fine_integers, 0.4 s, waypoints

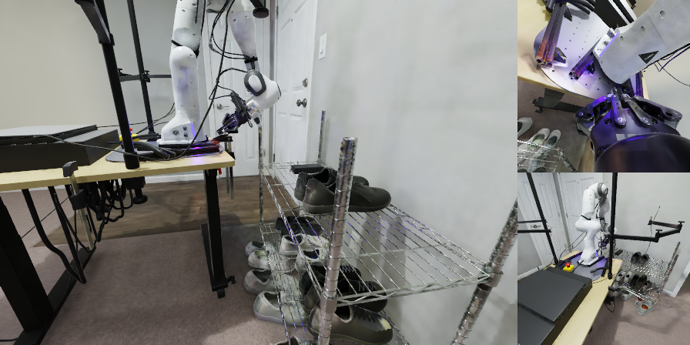R 136 -37 85, -76 33 -56, -9 80 59, 5. Camera -47 -1039 217, 34 88 -33, 93 -36 -1
13585,-3692,8493,4264,-22133,-6739,513

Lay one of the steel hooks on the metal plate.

9315,-2705,5770,4660,-21855,-6543,3
